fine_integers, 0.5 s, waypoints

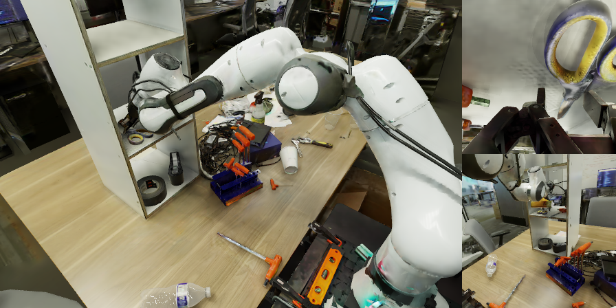R 875 123 330, 59 19 -79, -30 95 0, 41. Camera 99 461 855, 50 -58 -65, -75 -66 0
87541,12271,33014,-3788,24536,1304,4093

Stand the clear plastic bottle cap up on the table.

84870,11903,35350,-3789,24521,1320,4043
